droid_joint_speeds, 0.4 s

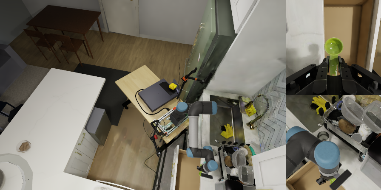R joints -220 -63 91 -117 -90 12, 578 -306 126, 0 0 -100, -78 -62 0, 18. Camera 380 -864 1732, -43 34 -84, 61 79 0

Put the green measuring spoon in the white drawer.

[-0.09, 0.30, -0.05, -0.26, 0.00, -0.09, 1.00]
